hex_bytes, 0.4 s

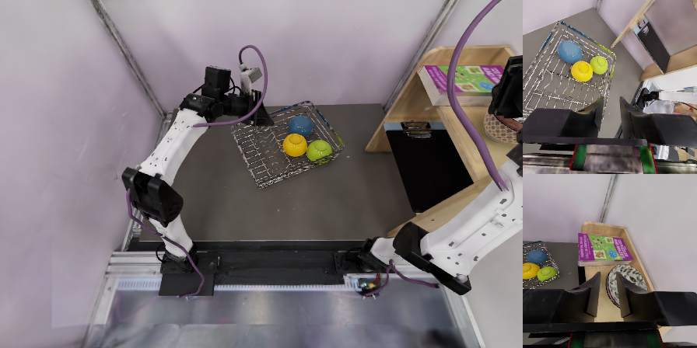R 466 304 356, 32 20 93, 91 -35 -24, 32. L 3 534 500, 86 41 30, 49 -52 -70, 31. Camera 854, -3 87 49, 100 4 0

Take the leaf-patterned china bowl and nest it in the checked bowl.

8BE6A57107EA86A7FFA34800800800800800800A56
